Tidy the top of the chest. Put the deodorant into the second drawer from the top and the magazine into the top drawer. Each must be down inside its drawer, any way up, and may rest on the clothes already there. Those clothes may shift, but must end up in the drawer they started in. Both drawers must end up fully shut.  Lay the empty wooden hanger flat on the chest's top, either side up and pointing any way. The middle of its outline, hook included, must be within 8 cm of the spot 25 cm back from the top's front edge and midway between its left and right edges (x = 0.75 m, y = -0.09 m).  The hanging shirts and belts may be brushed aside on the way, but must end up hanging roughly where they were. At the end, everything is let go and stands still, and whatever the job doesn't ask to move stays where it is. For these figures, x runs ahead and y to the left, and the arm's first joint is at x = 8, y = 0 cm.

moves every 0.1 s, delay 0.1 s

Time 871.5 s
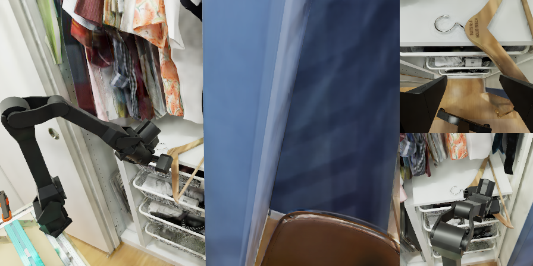C535 R458661431522583551591501459079

R505496493
R505496493
R506495492499500501500
R508494489
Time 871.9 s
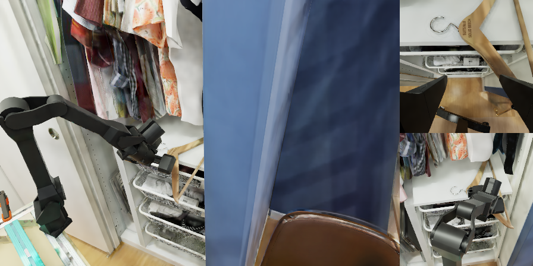C535 R461659427522583551591501459079

R508493489498500501500
R509493489
R509493490
R507495491
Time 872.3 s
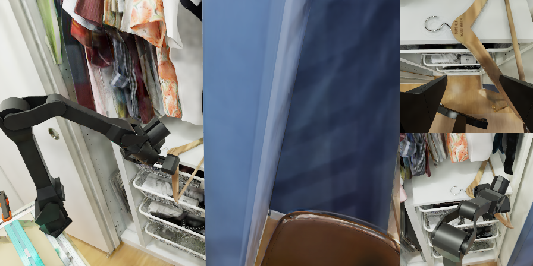C535 R464656423521585549591501459079

R505496494
R504497494499500501500
R505497493
R505497493
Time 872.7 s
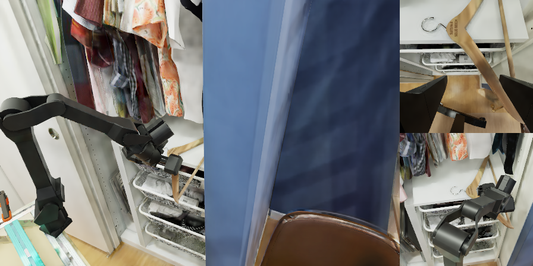C535 R467654421521585549591502459079

R504497494499500501500
R503497494
R504497495
R503498495
